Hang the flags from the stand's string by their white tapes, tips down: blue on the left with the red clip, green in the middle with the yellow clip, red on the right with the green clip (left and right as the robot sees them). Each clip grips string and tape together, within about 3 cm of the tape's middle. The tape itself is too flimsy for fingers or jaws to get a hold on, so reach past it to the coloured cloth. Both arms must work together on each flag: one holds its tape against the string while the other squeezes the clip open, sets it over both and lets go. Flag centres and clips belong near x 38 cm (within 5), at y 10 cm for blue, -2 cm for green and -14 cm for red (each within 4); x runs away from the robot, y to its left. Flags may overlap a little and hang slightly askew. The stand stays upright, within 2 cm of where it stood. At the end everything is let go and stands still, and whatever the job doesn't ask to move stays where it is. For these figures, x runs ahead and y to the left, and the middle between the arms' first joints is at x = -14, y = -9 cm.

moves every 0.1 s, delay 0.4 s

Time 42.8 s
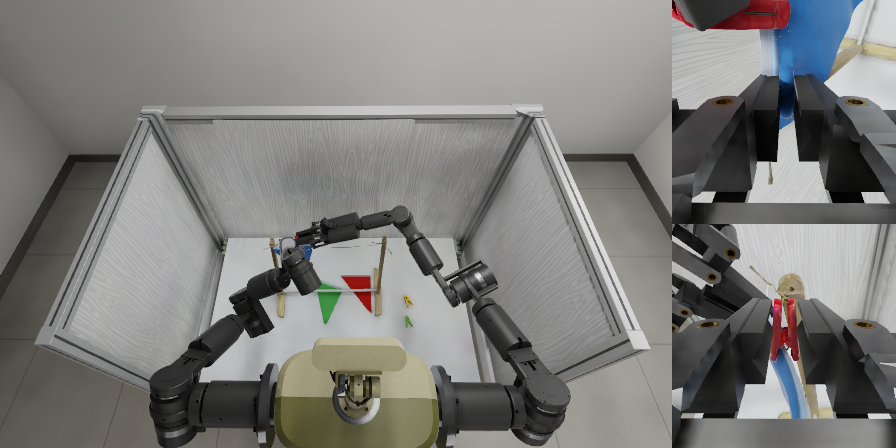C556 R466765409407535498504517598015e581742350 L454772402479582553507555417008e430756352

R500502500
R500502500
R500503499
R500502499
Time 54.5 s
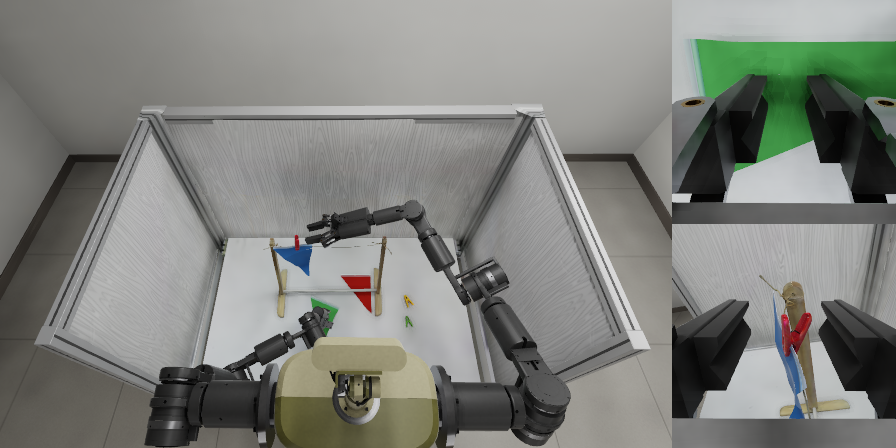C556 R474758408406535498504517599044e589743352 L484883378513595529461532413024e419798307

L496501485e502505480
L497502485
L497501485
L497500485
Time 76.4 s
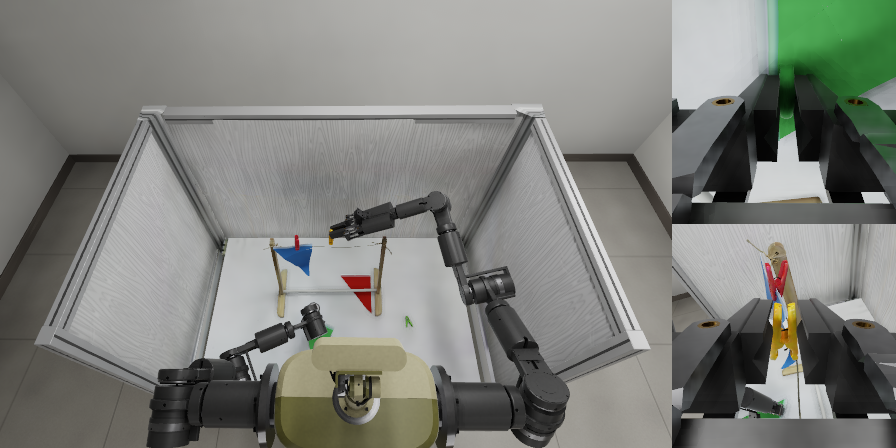C556 R494759411411546499511524597015e594746352 L471882379494596527457522413008e419795315

L501496496514501504492e509510461
L502496495513500503492
L501496496512500503492
L501495496512501503492e506504473
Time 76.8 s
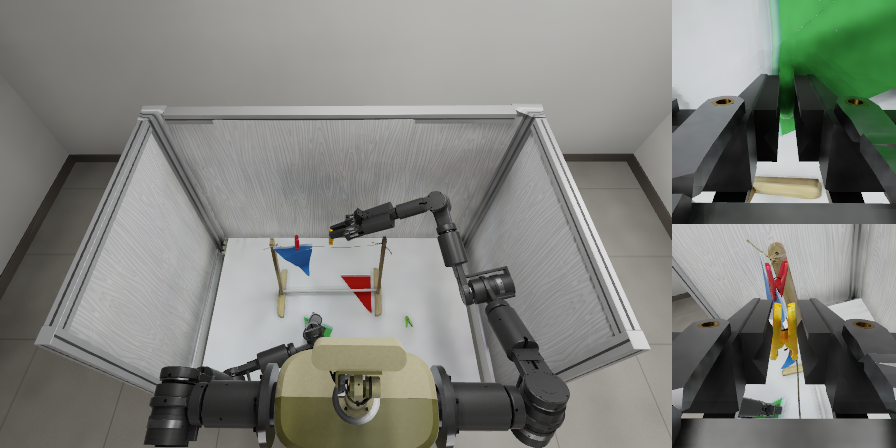C556 R494759411411546499511524597015e594746352 L471880378489588546456537418008e420800302

L500487499505501499492e504503473
L500479500498501495492
L499472504495500493492
L499471504494501493492
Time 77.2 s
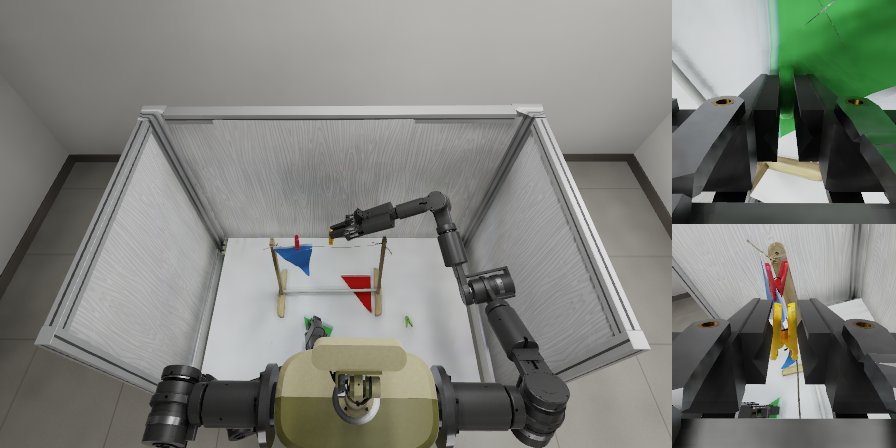C556 R494759411411546499511524597015e594746352 L471878377486577562454550427008e421802291

L501470505495501492492e503500496
L500469506495500492492e507499499
L501468505494499492492
L501468506495499493492
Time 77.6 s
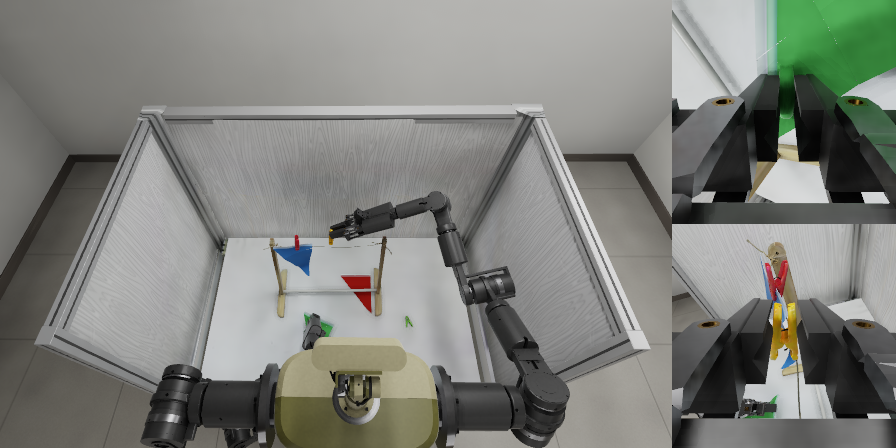C556 R494759411411546499511524597015e594746352 L472867378494582558457550425008e421803286

L502468507495499494492
L502467507495498494492
L503466508496497494492
L503466508497497495492e504492530
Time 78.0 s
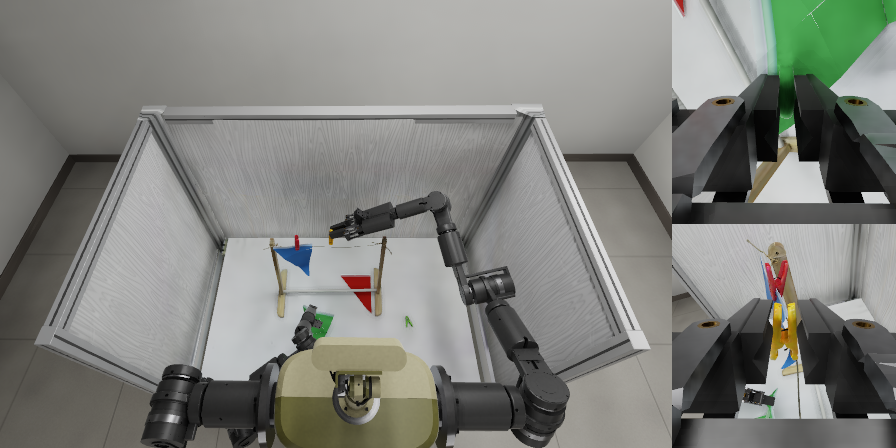C556 R494759411411546499511524597015e594746352 L472854380503586551462548421008e423802289

L504466508497497496492e502491534
L503465509497497496492
L504464509498495496492
L504465509499494497492e509486531
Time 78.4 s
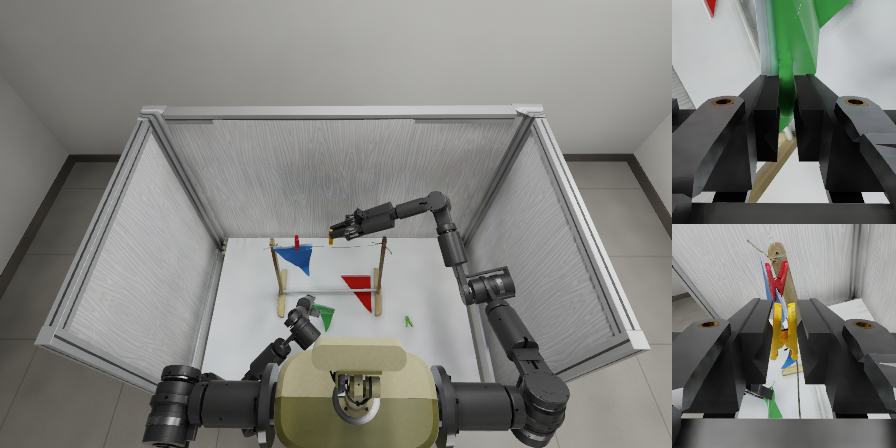C556 R494759411411546499511524597015e594746352 L472840383508589545469545416008e428800297

L505465510500493497492e505484534
L504464510500494498492
L506464510500493498492
L506464510501492498492e510479530
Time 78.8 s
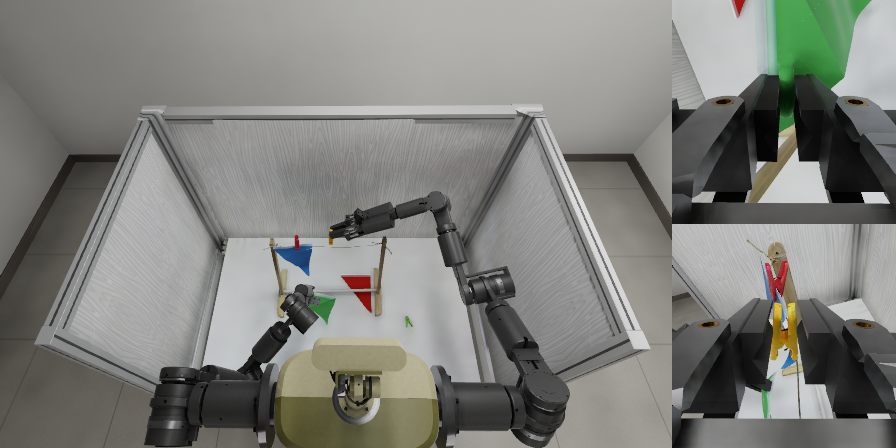C556 R494759411411546499511524597015e594746352 L474826386510590543478544413008e433795309

L506463510502492498492e505477531
L506463511502492499492
L507463511503491499492
L508462510504491499492e507473527
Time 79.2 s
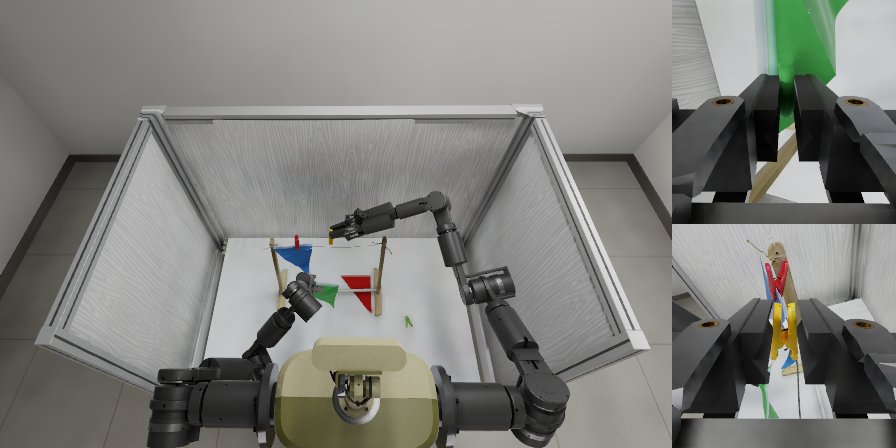C556 R494759411411546499511524597015e594746352 L476811390508589544490545411008e438787321

L508463510504492499492e500470531
L508462511505493499492
L507466510505493499492
L507471508505495499492
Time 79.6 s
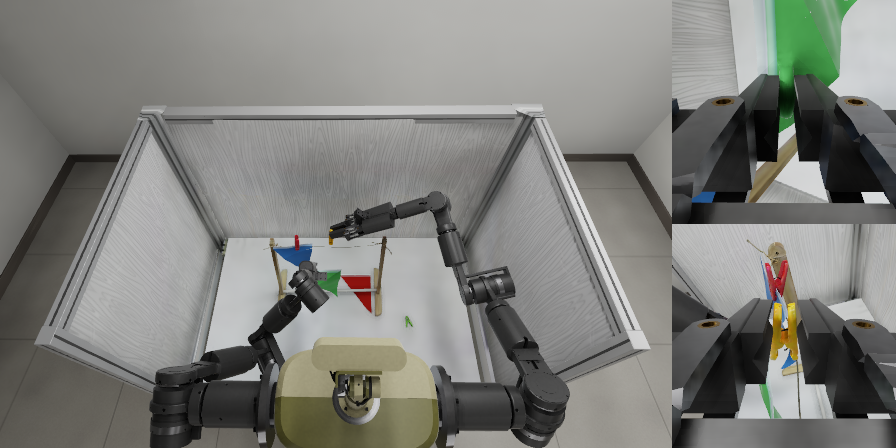C556 R494759411411546499511524597015e594746352 L479795394503587548503548412008e442777331

L506477506505497499492
L505481505505498500492
L503490503
L501497501
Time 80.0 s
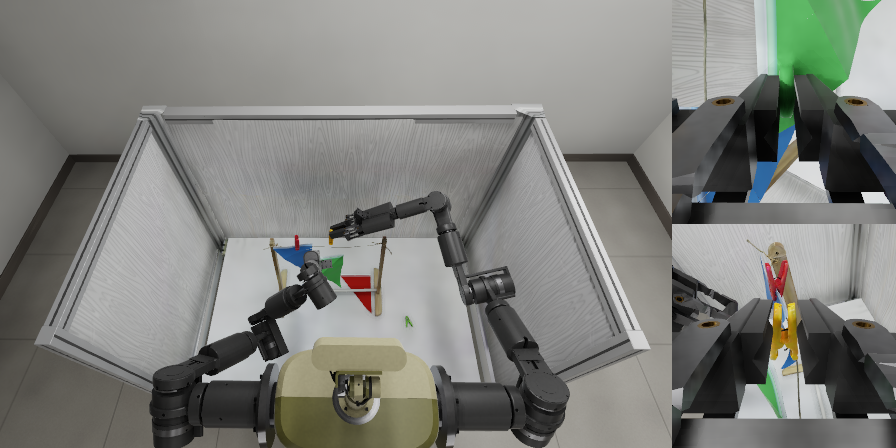C556 R494759411411546499511524597015e594746352 L482782398500584554512554417008e443766340

hold
hold
hold
hold
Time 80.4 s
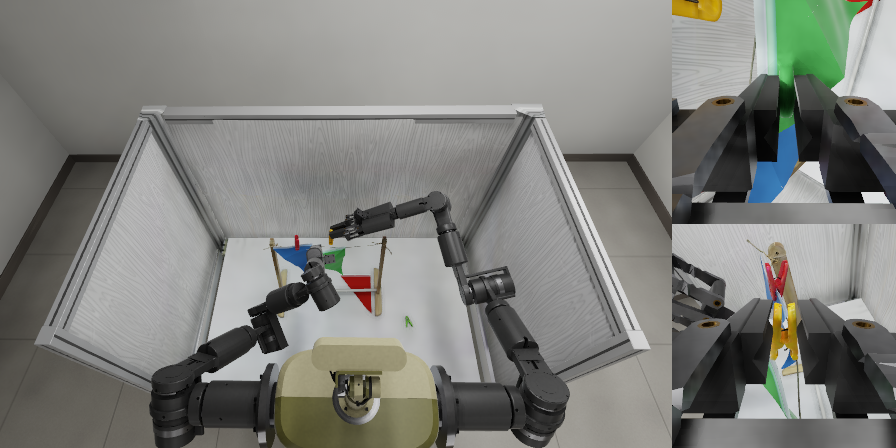C556 R494759411411546499511524597015e594746352 L483777399499581558513558419008e443762343

hold
hold
hold
hold
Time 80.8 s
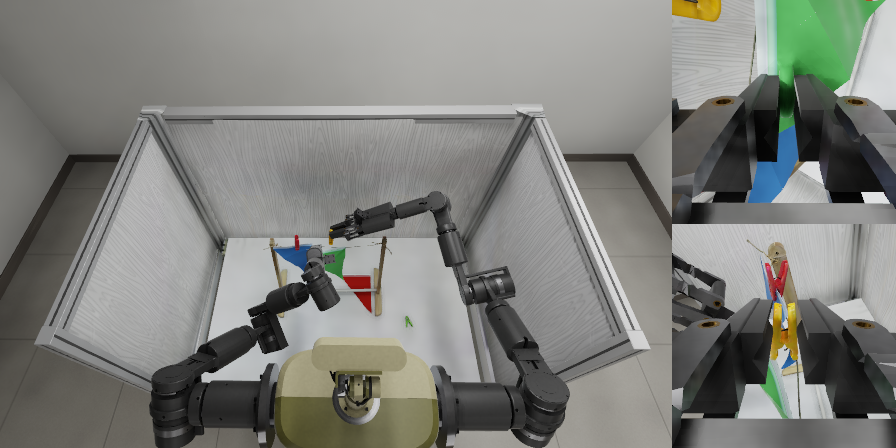C556 R494759411411546499511524597015e594746352 L483777399499581558513558419008e443762343

hold
hold
hold
hold
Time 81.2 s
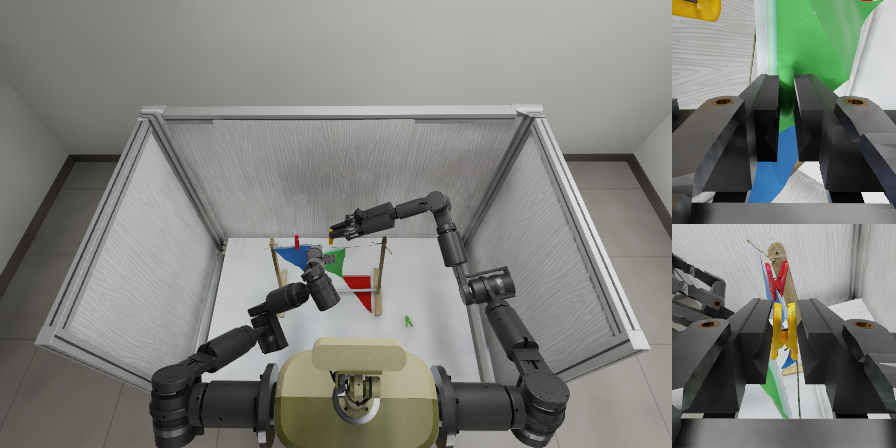C556 R494759411411546499511524597015e594746352 L483777399499581558513558419008e443762343

hold
hold
hold
hold
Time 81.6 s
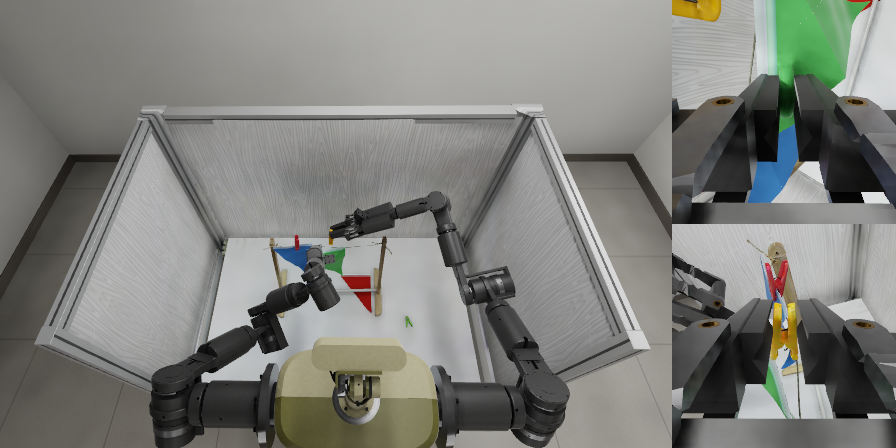C556 R494759411411546499511524597015e594746352 L483777399499581558513558419008e443762343

hold
hold
hold
hold
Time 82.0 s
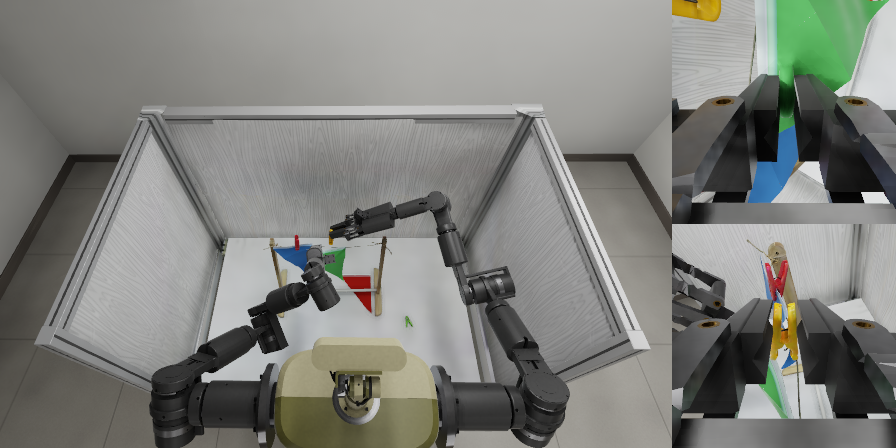C556 R494759411411546499511524597015e594746352 L483777399499581558513558419008e443762343

hold
hold
hold
hold
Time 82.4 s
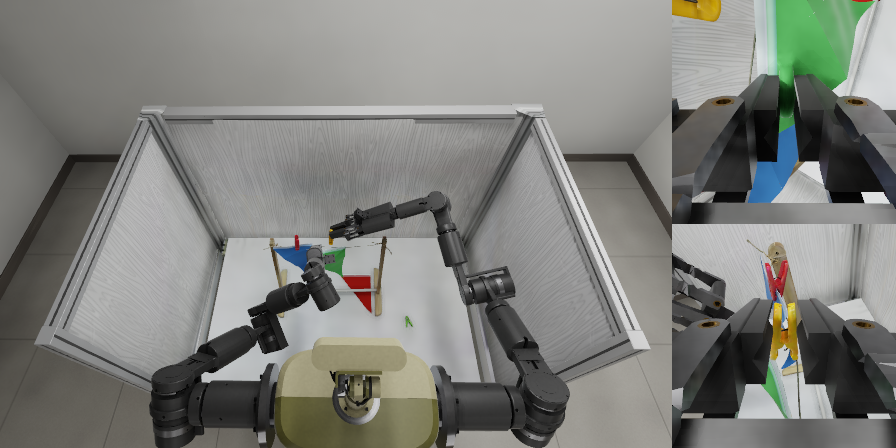C556 R494759411411546499511524597015e594746352 L483777399499581558513558419008e443762343

R499501501 L500501503
R499501501 L499501505
R498501501 L499501505
R498502501 L499501505e489493509
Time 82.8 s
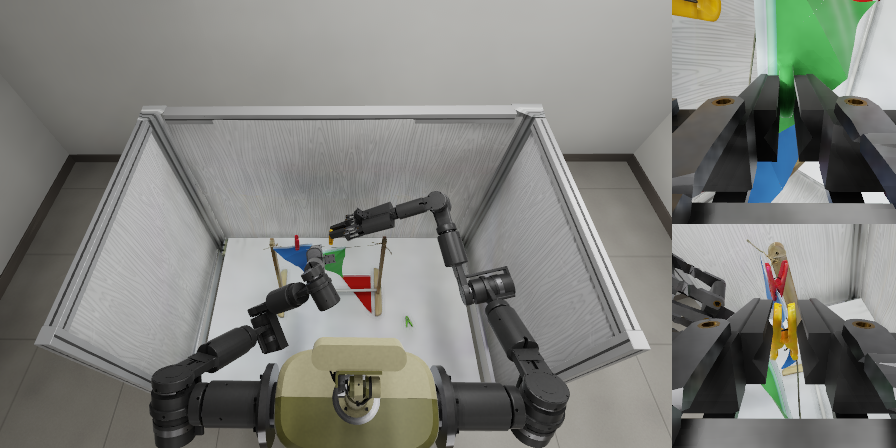C556 R494759411411546499511524597015e594746352 L483777399499581558513558419008e443762343

R499501501 L500501505e487491511
R499501501 L500500505
L500500503
R500501500 L500500503
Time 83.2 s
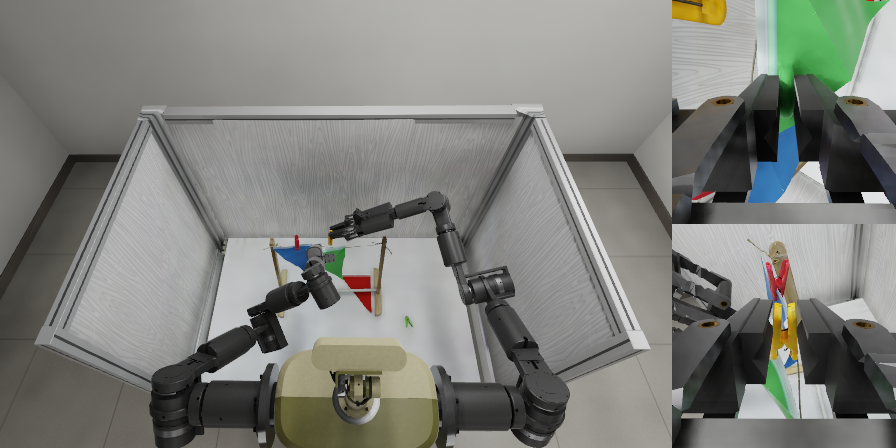C556 R494759411411546498510524597015e593746352 L483777401499582558514557419008e442761344

R500502500 L500500503e493494506
L500500503e491493507
R500501500 L499500503
R500501500 L500500503
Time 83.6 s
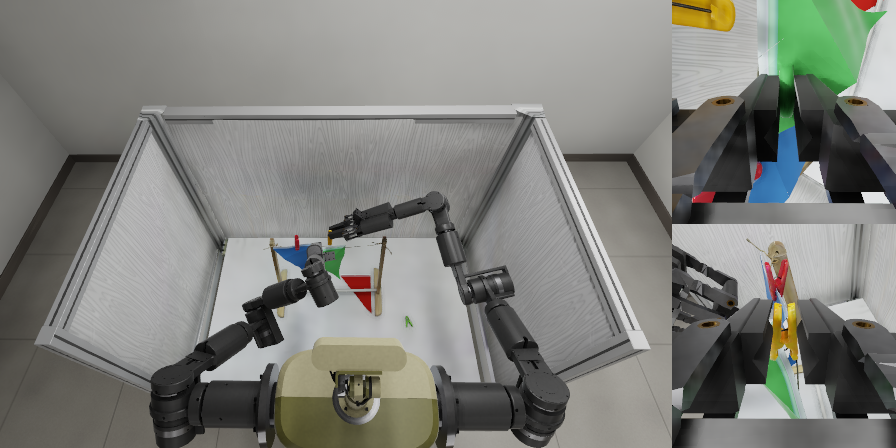C556 R493759411411546498510524597015e593746352 L483778403499581558513558419008e439759347

L500500503
R500501500 L500500502
R500502500 L500500502
R500503500 Le494494505
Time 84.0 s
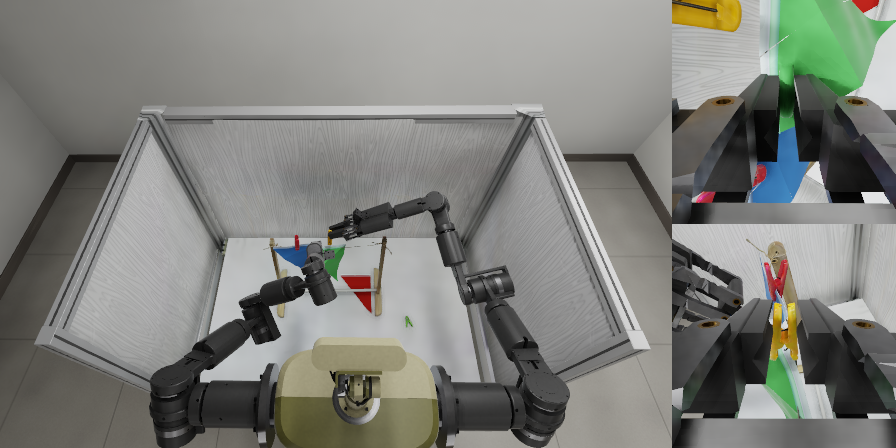C556 R493759411411545498510524597015e593746352 L483778404499582558513558419008e437758348

R500503500 L500500502e493494506
R500503500 L499500502
R500503500 L500500501
R500502500 L500500501
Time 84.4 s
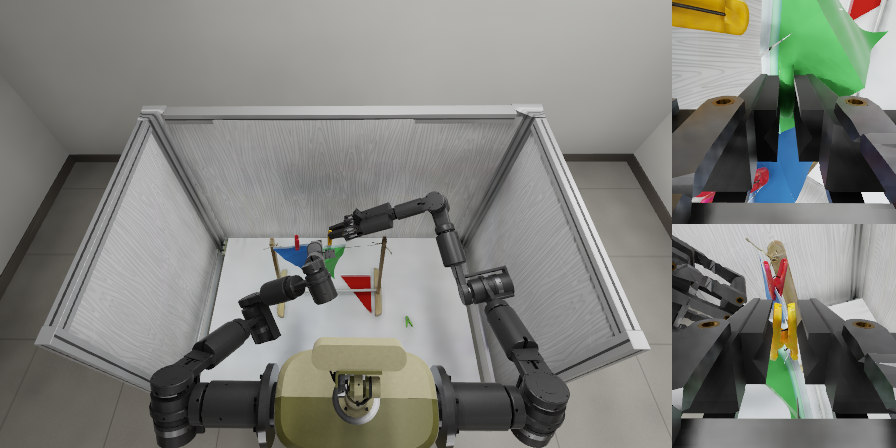C556 R493760411411545498510524597015e593746352 L483778405499582558514557419008e436757349

hold
hold
hold
hold
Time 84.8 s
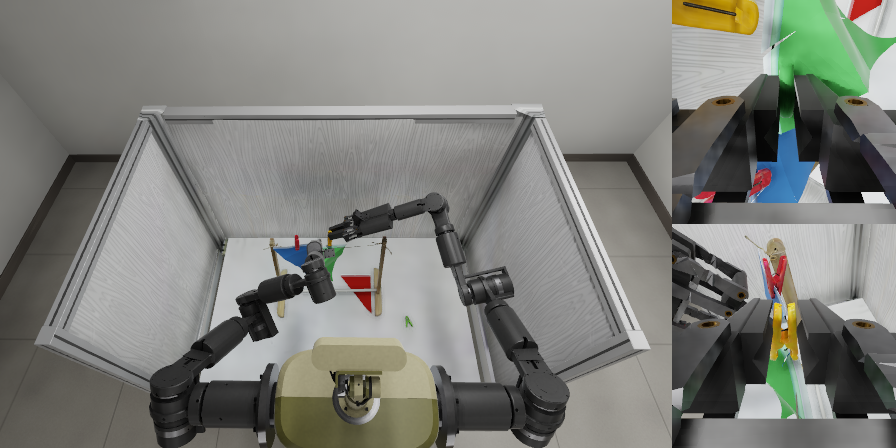C556 R493761411411545498510524597015e593747352 L483778405499582558513558419008e435756350

hold
hold
L500500498
L500500496
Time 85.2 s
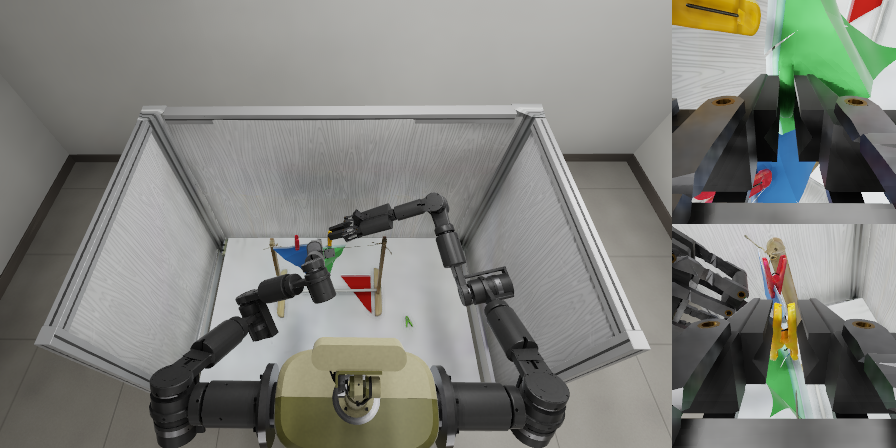C556 R493761411411545498510524597015e593747352 L483778405499582558513558419008e435756350

L501500495
L501500496
L500500496
L500500496
L500500497
L500500498e497497503
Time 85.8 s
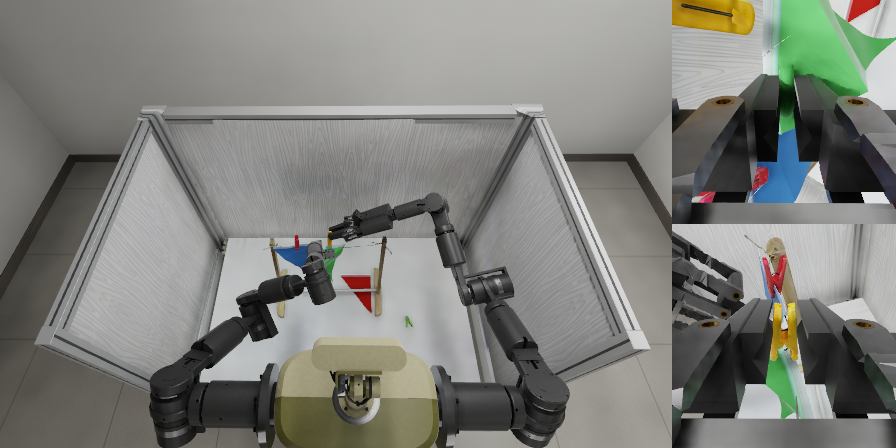C556 R493761411411545498510524597015e593747352 L483778404499582558513558419008e435756350

L500500498e497496503
L500499498
L500499497
L500500497
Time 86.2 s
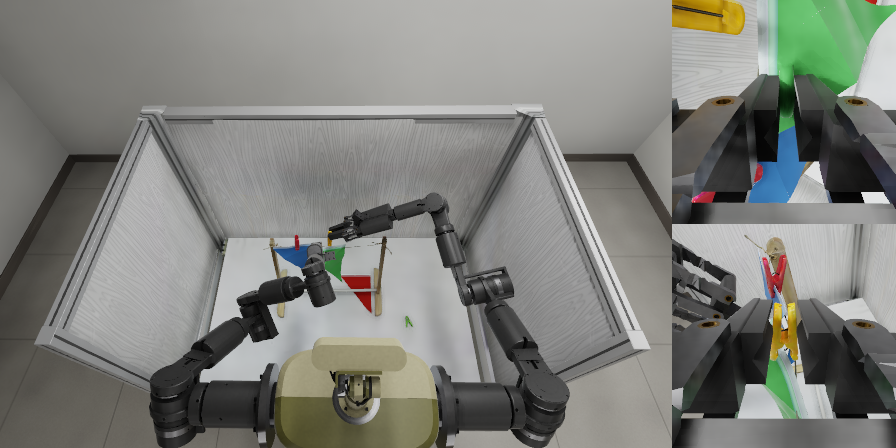C556 R493761411411545498510524597015e593747352 L483778402498582558514557419008e435756350

L500500498
L500500498
L500500497
L500500497
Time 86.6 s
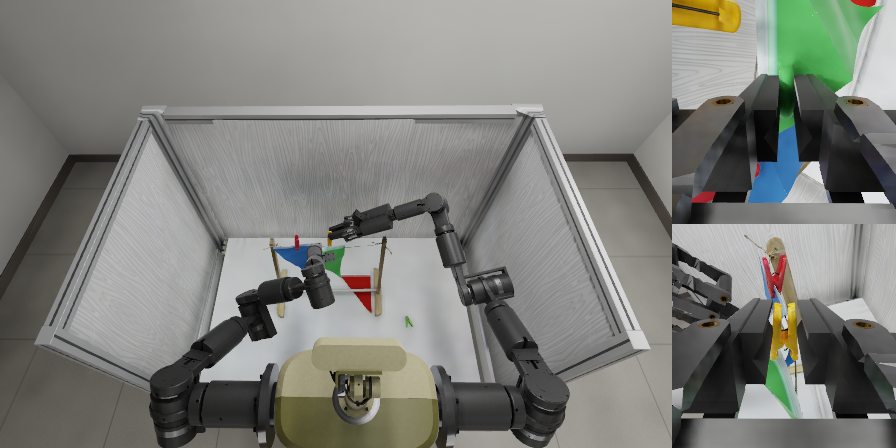C556 R493761411411545498510524597015e593747352 L483778402498581558513558419008e435756350

L500500498
L500500498
hold
hold
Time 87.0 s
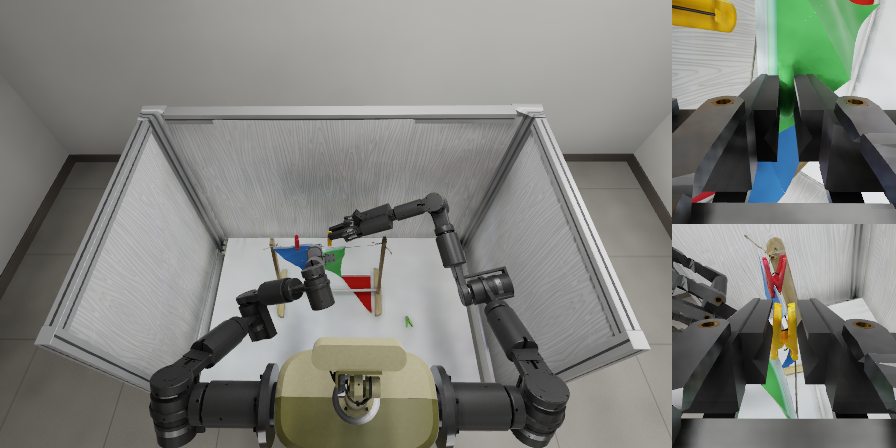C556 R493761411411545498510524597015e593747352 L483778401499581558513558419008e435756350

hold
hold
hold
hold
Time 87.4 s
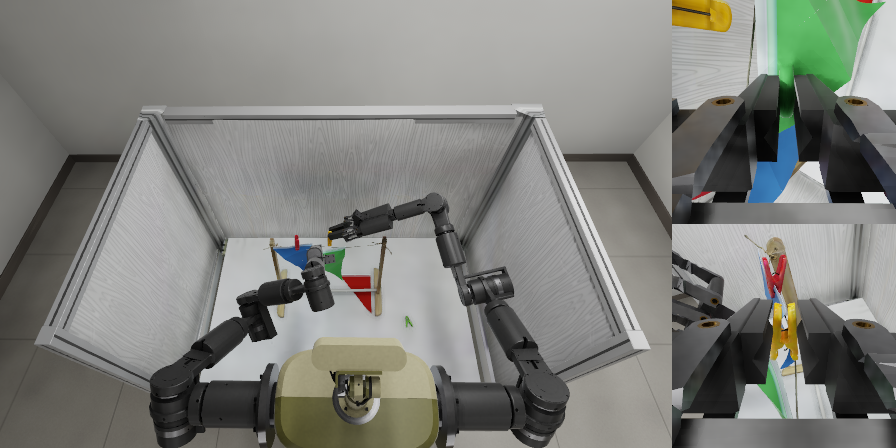C556 R493761411411545498510524597015e593747352 L483778400499582558513558419008e435756350

hold
hold
hold
hold
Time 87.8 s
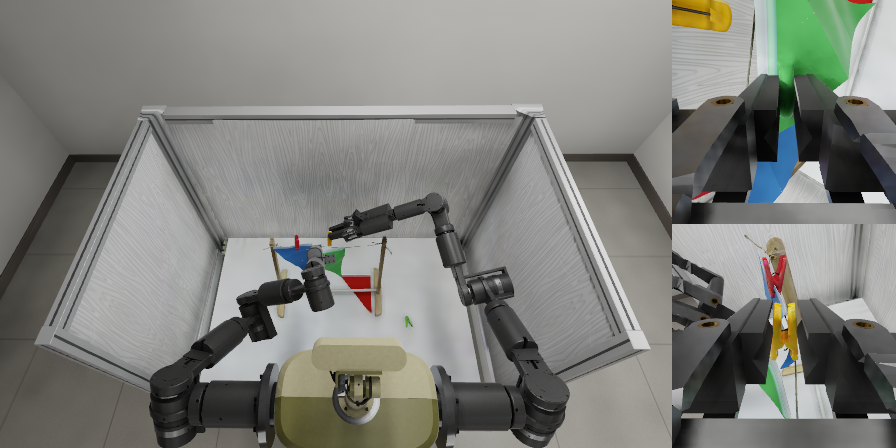C556 R493761411411545498510524597015e593747352 L483778400499582558513557419008e435756350

hold
hold
hold
hold
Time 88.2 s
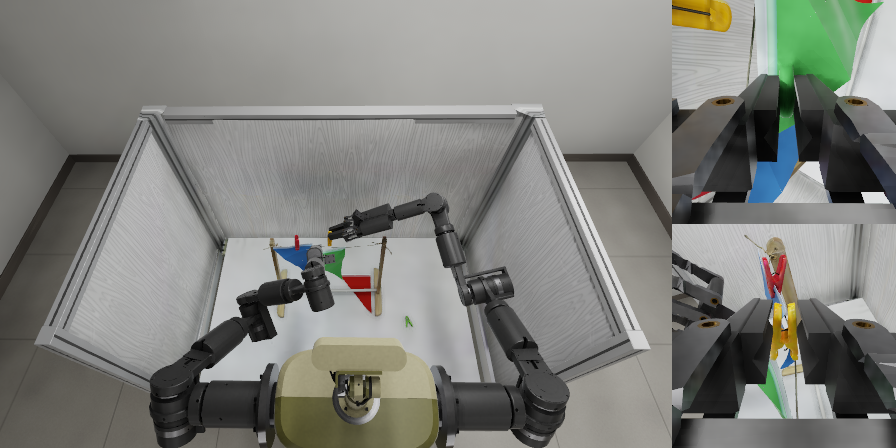C556 R493761411411545498510524597015e593747352 L483778400499582558513557419008e435756350

hold
hold
hold
hold
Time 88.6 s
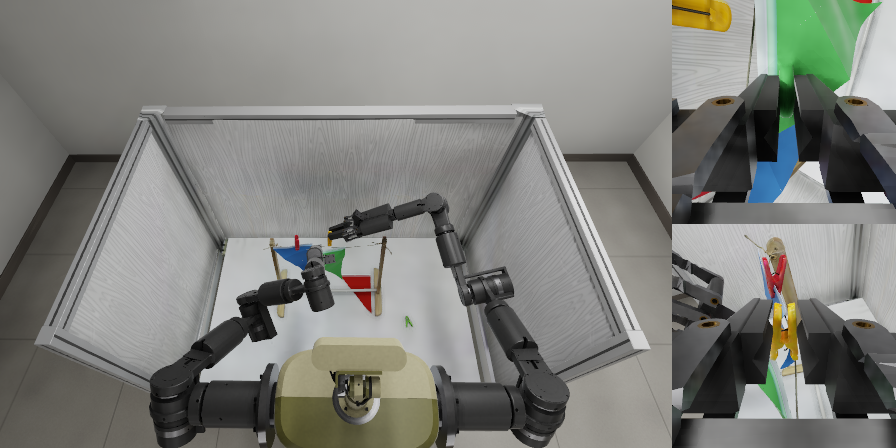C556 R493761411411545498510524597015e593747352 L483778400499582558513557419008e435756350

hold
hold
hold
hold
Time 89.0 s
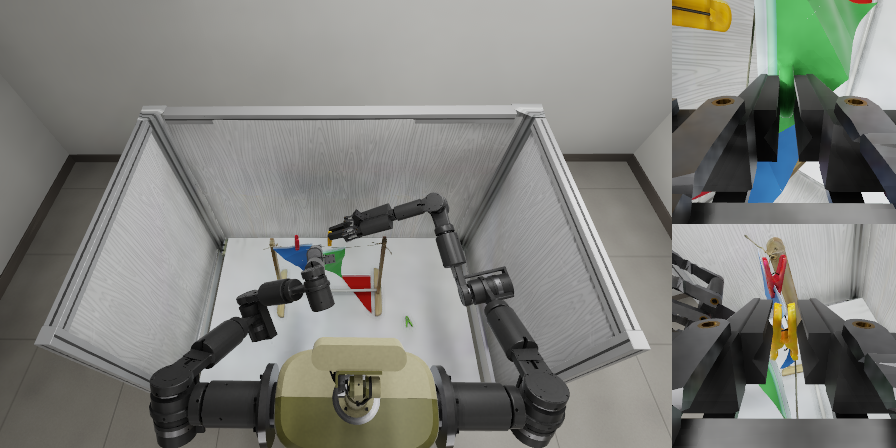C556 R493761411411545498510524597015e593747352 L483778400499582558513557419008e435756350

hold
hold
hold
hold
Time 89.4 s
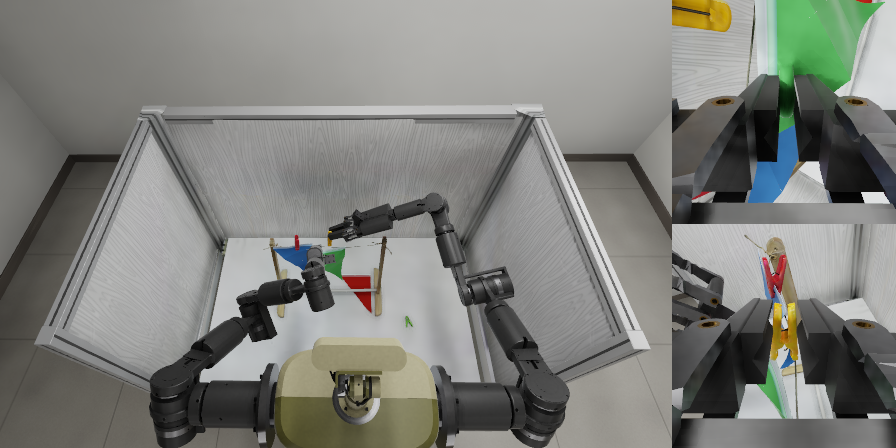C556 R493761411411545498510524597015e593747352 L483778400499582558513557419008e435756350

hold
hold
hold
hold
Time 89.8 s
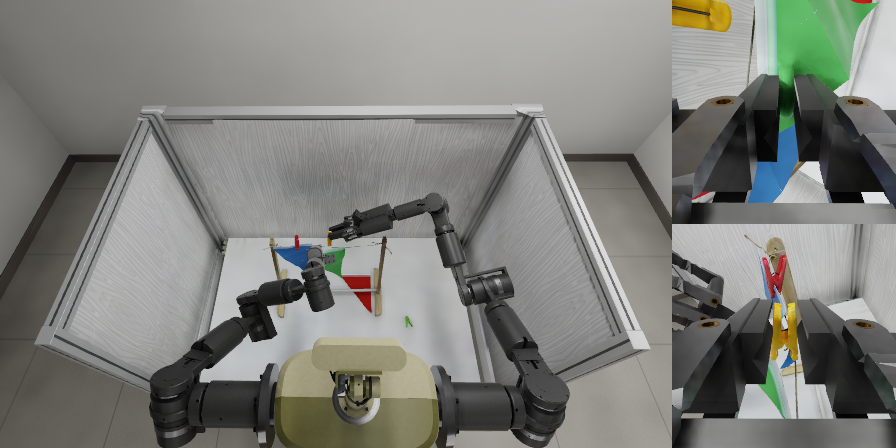C556 R493761411411545498510524597015e593747352 L483778400499582558513557419008e435756350

hold
hold
hold
hold
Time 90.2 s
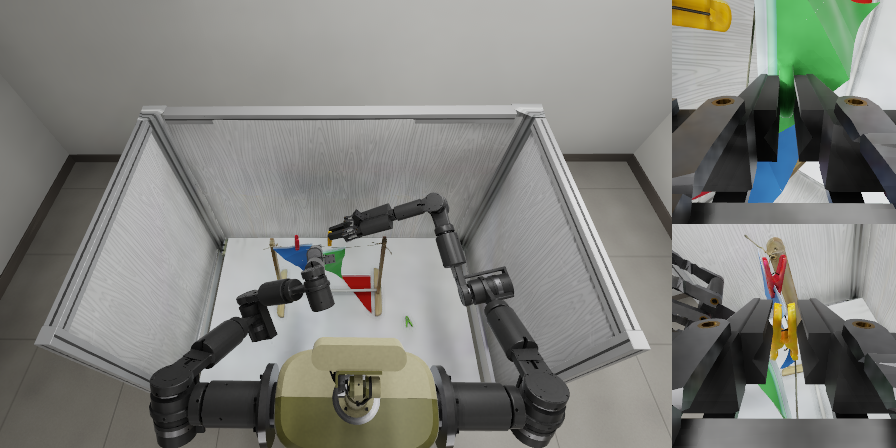C556 R493761411411545498510524597015e593747352 L483778400499582558513557419008e435756350

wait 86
L500497503
L500495506
L500496504
hold
hold
hold
hold
hold
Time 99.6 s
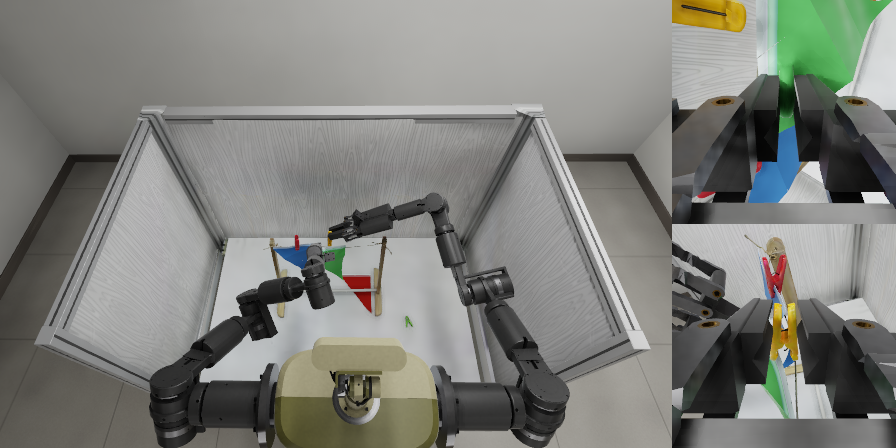C556 R493761411411545498510524597015e593747352 L483776401498581558514558419008e435755350

hold
hold
hold
L500500502
